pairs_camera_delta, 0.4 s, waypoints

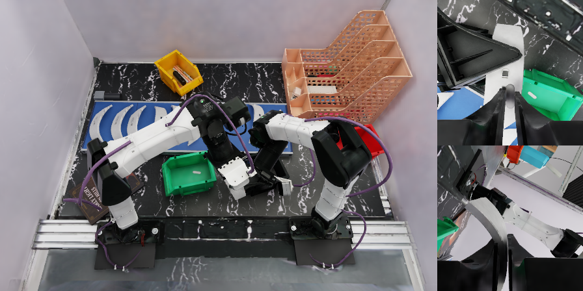R 47 116 821, -55 83 -11, 14 -4 -99, 4. L 21 69 790, 32 73 61, -84 51 -17, 8. Camera 946, 1 -49 -87

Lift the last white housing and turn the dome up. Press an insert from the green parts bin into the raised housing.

R: position x=-2 y=+10 z=-7 rotation rx=-0.5 ry=-0.6 rz=-2.1 grip=-4 | L: position x=-3 y=+1 z=-1 rotation rx=+0.3 ry=+0.7 rz=+0.5 grip=-8
